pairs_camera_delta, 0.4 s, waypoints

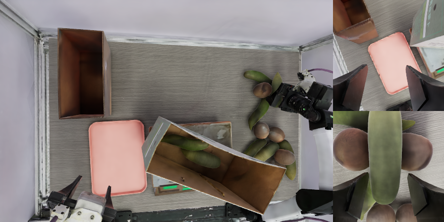R 471 -46 870, -6 -42 90, 96 21 17, 65. L -163 167 452, 18 -72 67, 91 37 16, 65. Camera 852, 17 1 -99

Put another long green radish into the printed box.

R: position x=+0 y=-1 z=-7 rotation rx=+1.1 ry=+0.0 rz=+0.2 grip=-10 | L: position x=+0 y=+0 z=+0 rotation rx=-0.1 ry=+0.2 rz=+0.1 grip=+1
